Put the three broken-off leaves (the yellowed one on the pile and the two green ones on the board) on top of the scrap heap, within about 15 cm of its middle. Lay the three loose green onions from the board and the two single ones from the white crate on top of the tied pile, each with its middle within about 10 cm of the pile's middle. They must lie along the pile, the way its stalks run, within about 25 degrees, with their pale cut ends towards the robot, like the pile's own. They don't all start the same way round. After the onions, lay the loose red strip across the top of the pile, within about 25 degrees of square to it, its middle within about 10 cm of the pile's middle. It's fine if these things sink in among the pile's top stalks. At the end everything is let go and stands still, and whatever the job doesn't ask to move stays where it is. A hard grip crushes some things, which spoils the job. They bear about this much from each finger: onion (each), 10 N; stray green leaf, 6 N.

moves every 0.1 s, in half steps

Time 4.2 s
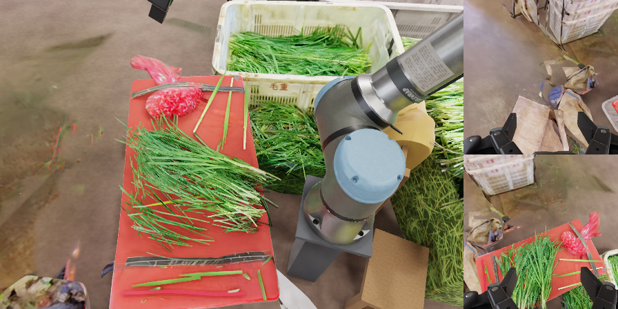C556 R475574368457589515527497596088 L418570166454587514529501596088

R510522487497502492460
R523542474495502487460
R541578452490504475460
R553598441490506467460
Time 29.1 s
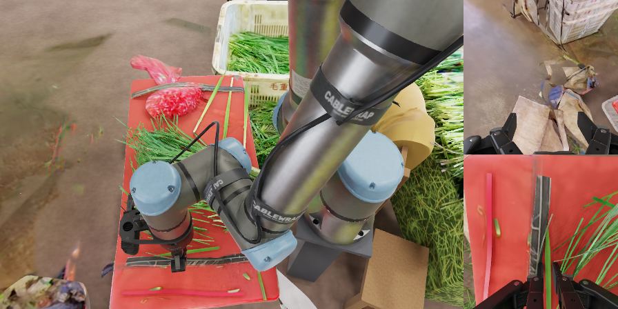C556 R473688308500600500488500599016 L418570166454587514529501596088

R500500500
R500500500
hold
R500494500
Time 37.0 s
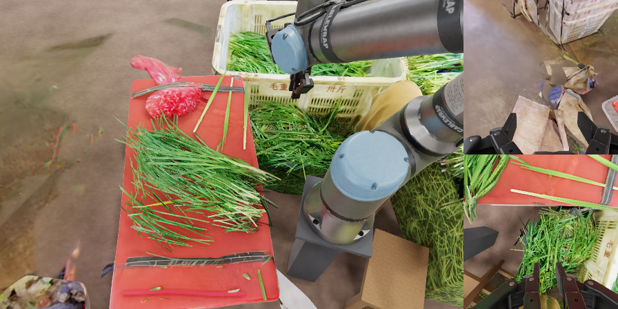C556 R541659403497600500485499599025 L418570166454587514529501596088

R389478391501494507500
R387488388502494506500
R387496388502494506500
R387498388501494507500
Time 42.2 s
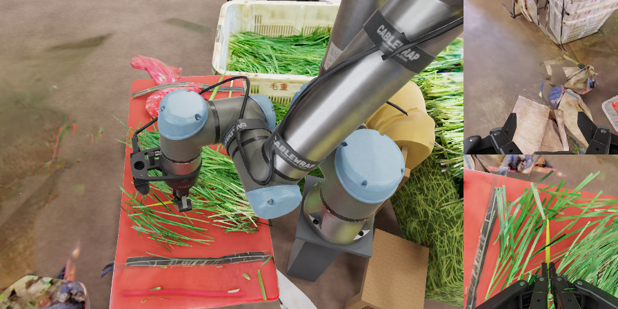C556 R470675334483599501473495596005 L418570166454587514529501596088

hold
hold
hold
R500478500
R500456500
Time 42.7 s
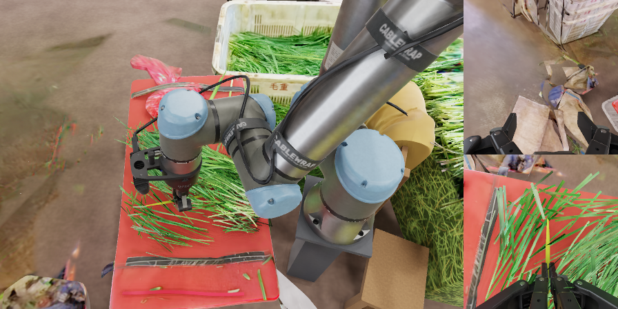C556 R470673334483599501473495596005 L418570166454587514529501596088

R500422510
R502406522
R505412532
R506432533
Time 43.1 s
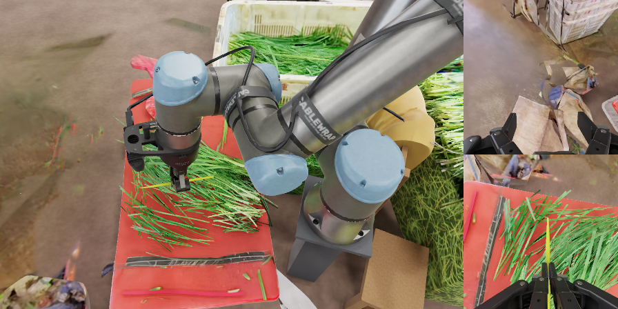C556 R471658338483599501473495596005 L418570166454587514529501596088

R504468522
R499486508
hold
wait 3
R521500517
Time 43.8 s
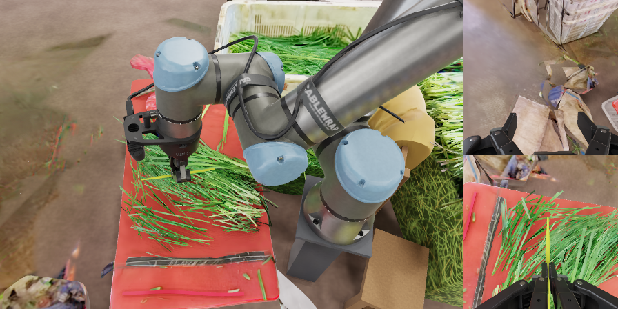C556 R471656340483599501473495596005 L418570166454587514529501596088

R541500536500500497495
R579504568
R597506584501500494495
R615508601499500493495
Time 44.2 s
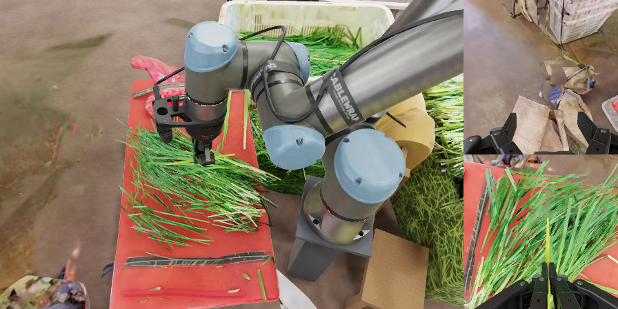C556 R485656353485599501473495596005 L418570166454587514529501596088

R616506602499500493495
R617506604499500493495
R617506601
R617506601499500493495
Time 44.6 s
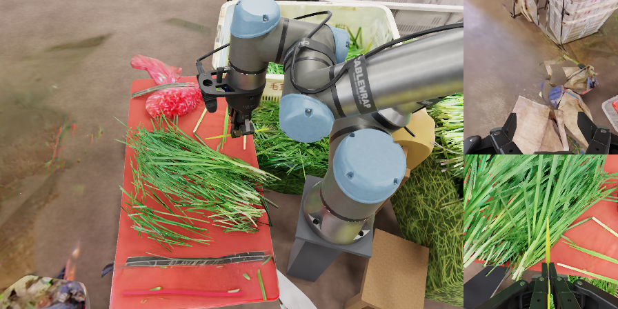C556 R504657369489599501473496596005 L418570166454587514529501596088

R617508601499500493495
R617508601498500491495
R617508601499500493495
R616510602499500493495
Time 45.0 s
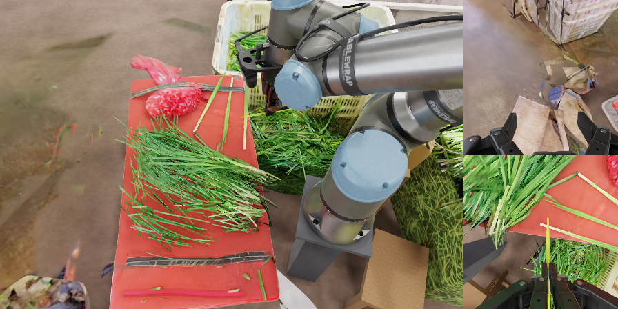C556 R528659390494600500472498596005 L418570166454587514529501596088

R616512602501500494495
R612532598501500494495
R607550591501500494495
R590582577498500494495
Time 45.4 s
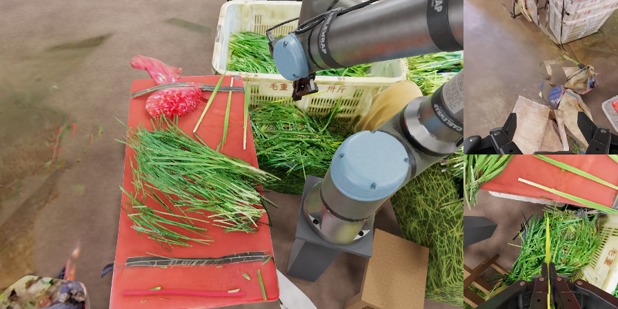C556 R547665408498600500472499596005 L418570166454587514529501596088

R577600566
R552624543499500496495
R538632529
R519640511
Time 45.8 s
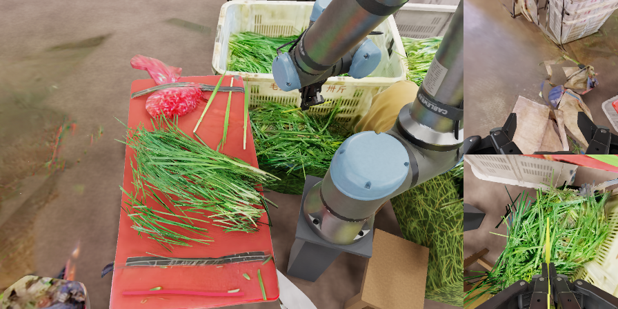C556 R556687416500600500472500596005 L418570166454587514529501596088

R514640505
R507630499
R508620497
R506590498
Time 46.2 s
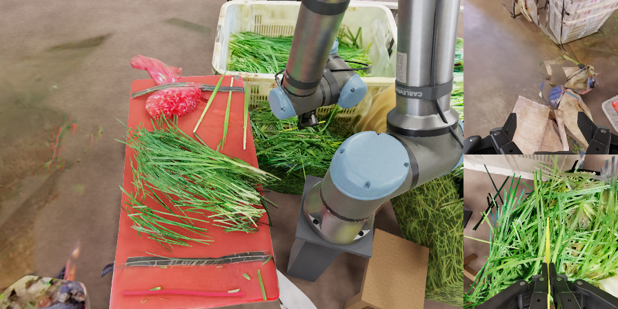C556 R558710416500600500472500596005 L418570166454587514529501596088

R504568499
R503532500
R503514500
hold
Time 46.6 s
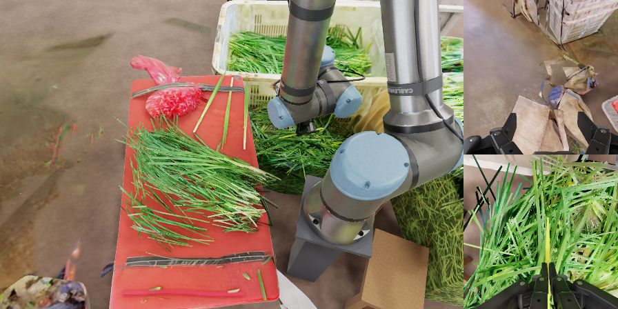C556 R558717416500600500472500596005 L418570166454587514529501596088

hold
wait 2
R500498500500500500515
R500498500500500500515
R500500500500500500515
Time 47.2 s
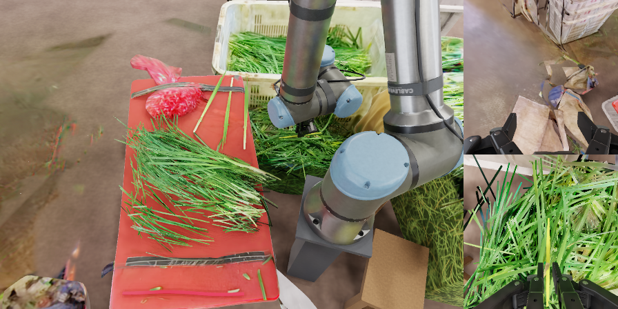C556 R558716416500600500472500596018 L418570166454587514529501596088

hold
hold
hold
hold
R500472500
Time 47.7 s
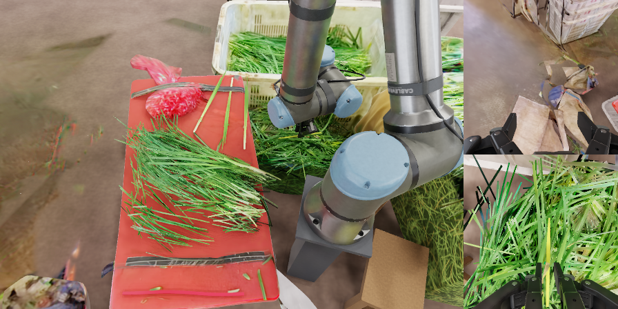C556 R558716416500600500472500596020 L418570166454587514529501596088

R500442503
R501390507
R502364509
R504344528
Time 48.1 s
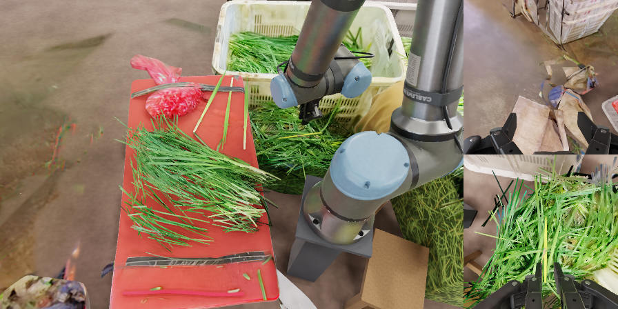C556 R558697417500600499472501596020 L418570166454587514529501596088

R506348543
R513366581
R519384602
R525422633
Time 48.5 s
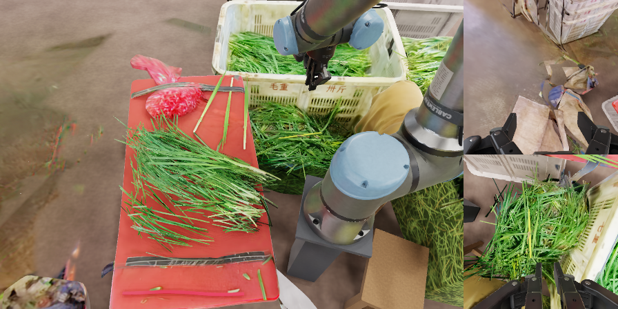C556 R561674432500600500472500596020 L418570166454587514529501596088

R528446643
R530480655
R530492655
R528502656
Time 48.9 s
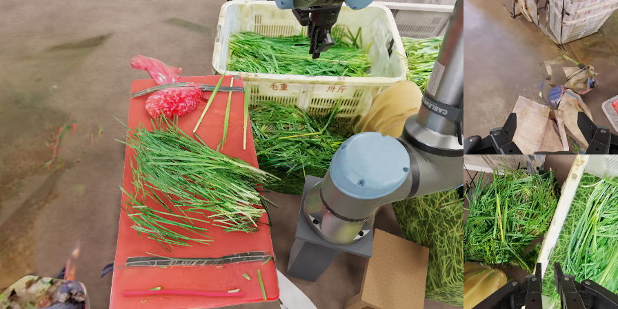C556 R566669460500600500472500596020 L418570166454587514529501596088

R530500655
R530502655
R530502655
R527502641
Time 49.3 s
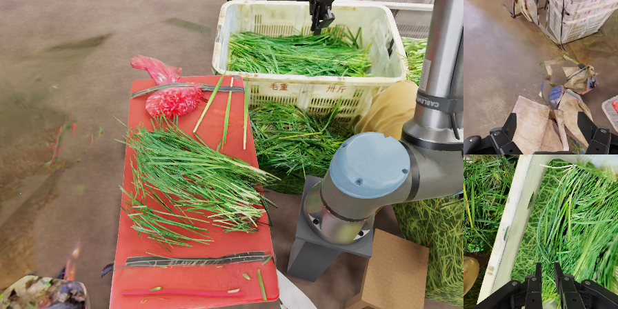C556 R571669489500600500472500596020 L418570166454587514529501596088

R523502627
R519502592
R514502570
R507502532
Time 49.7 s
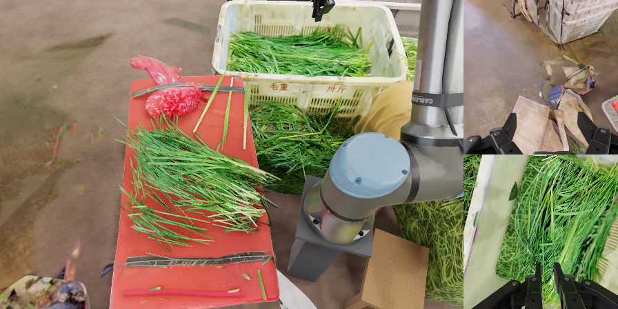C556 R575669506500600500472500596020 L418570166454587514529501596088

R503502513
hold
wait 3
R477512503
R454522506500498500500
